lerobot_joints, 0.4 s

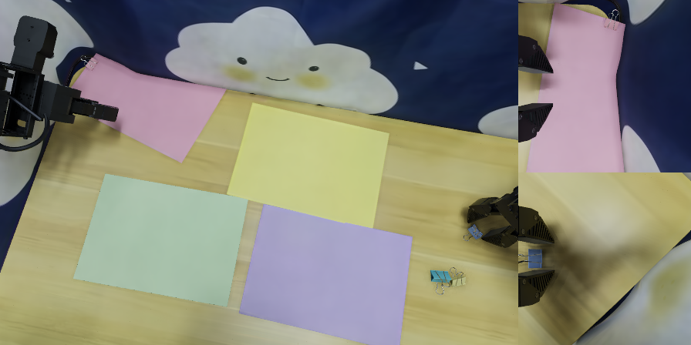R joints -50 -75 70 -105 -157 10 -69, 382 -364 17, 0 0 -100, -70 -72 0, 34. L joints -39 82 -41 -103 106 60 20, 450 392 86, 35 -13 -93, -14 -99 9, 38. Camera 174 33 793, 29 6 -96, 19 -98 0
{"right_j1.pos": -50.0, "right_j2.pos": -74.6, "right_j3.pos": 70.2, "right_j4.pos": -105.4, "right_j5.pos": -156.7, "right_j6.pos": 10.2, "right_j7.pos": -68.7, "right_grip.pos": 32, "left_j1.pos": -39.5, "left_j2.pos": 82.5, "left_j3.pos": -41.2, "left_j4.pos": -102.6, "left_j5.pos": 106.2, "left_j6.pos": 60.4, "left_j7.pos": 20.3, "left_grip.pos": 35}

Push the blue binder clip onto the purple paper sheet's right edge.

{"right_j1.pos": -50.0, "right_j2.pos": -74.5, "right_j3.pos": 70.2, "right_j4.pos": -105.3, "right_j5.pos": -156.7, "right_j6.pos": 10.2, "right_j7.pos": -68.6, "right_grip.pos": 13, "left_j1.pos": -34.8, "left_j2.pos": 85.9, "left_j3.pos": -42.6, "left_j4.pos": -111.2, "left_j5.pos": 120.5, "left_j6.pos": 49.2, "left_j7.pos": 28.5, "left_grip.pos": 36}
